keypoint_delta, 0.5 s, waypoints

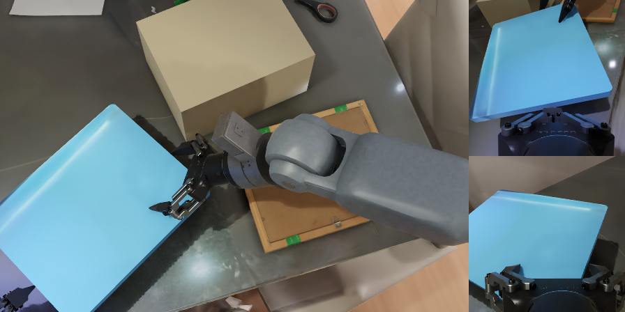R -124 925 320, -73 67 9, 26 15 95, 103. L -316 926 143, 38 72 58, 65 24 -72, 0. Camera 1028, 0 93 37, 100 0 0

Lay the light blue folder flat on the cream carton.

R489466480501494497493499489 L504465506507496500508496501
